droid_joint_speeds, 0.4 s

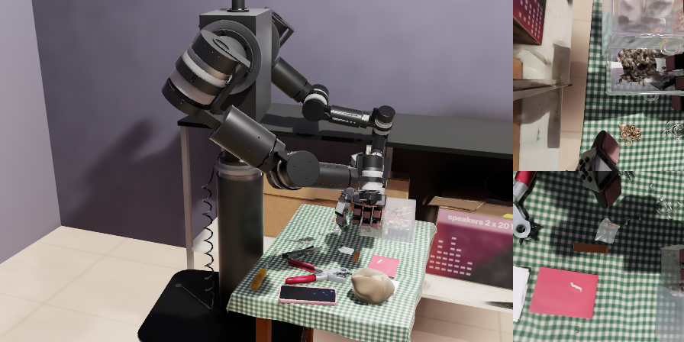R joints 143 -101 -127 -28 -89 -60 95, 450 -11 79, -76 39 -51, 64 46 -61, 117, tips -36 85 167, 63 209 226, 52 235 201, 49 250 166. L joints 40 81 103 32 99 92 98, 470 265 82, -82 -25 -51, -55 56 62, 116, tips -32 -93 163, 48 -217 212, 48 -238 181, 32 -255 151. Torso joints 11. Base. Camera 452 -1822 945, -17 92 -34, 98 19 0

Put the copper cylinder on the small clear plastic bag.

[-0.08, 0.09, 0.03, -0.35, -0.15, -0.05, 0.26, 0.00, 0.000, 0.000, 0.000, -0.002, 0.000, 0.000, -0.003, 0.000, 0.000, -0.003, 0.000, 0.000, 0.06, 0.01, -0.06, 0.24, 0.02, 0.04, -0.18, 0.04, 0.000, 0.000, 0.000, -0.003, 0.000, 0.000, -0.003, -0.001, 0.001, -0.004, 0.002, 0.000, 0.000, 0.000, 0.000, -0.002]
